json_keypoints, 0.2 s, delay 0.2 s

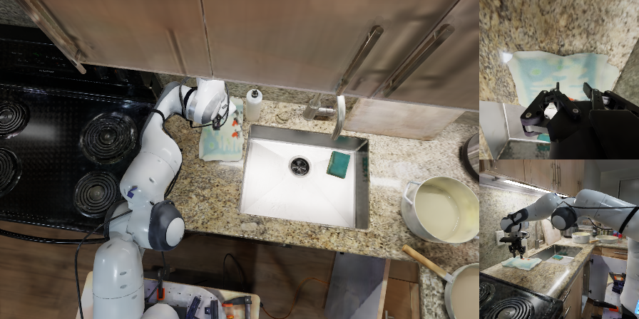R 785 -102 57, -1 0 -100, 99 14 -1, 60. Camera 294 -253 1131, 30 3 -95, 12 -99 0
{"arm": {"points": [785.3, -101.6, 176.5, 745.0, -107.2, 56.8, 824.3, -96.4, 56.3]}}

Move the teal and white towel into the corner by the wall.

{"arm": {"points": [785.9, -101.0, 175.6, 746.0, -106.3, 55.6, 825.4, -95.2, 55.5]}}
